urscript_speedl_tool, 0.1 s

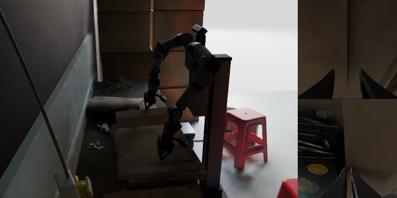R -15 750 1886, -29 95 15, 15 20 -97, 6. L 63 789 1325, -25 97 -4, 15 0 -99, 35. Camera 872, 0 34 94, 100 0 0

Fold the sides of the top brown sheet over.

speedl(in_tool([-0.010, -0.002, -0.002, -0.04, -0.05, 0.02]), a=5) # right
rq_move(255) # right
speedl(in_tool([-0.003, 0.000, 0.002, 0.00, 0.00, 0.00]), a=5) # left
rq_move(154) # left
